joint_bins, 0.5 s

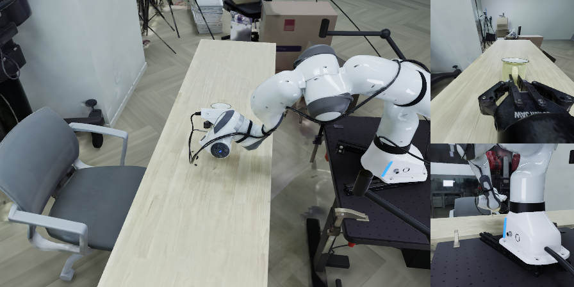R joints 27 68 -37 -95 -60 134 -34, 633 -253 77, 11 -94 -31, -99 -11 -2, 17. Camera 514 967 1008, 8 -75 -66, -99 -11 0

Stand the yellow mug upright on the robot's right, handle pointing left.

127 129 132 129 131 129 129 0
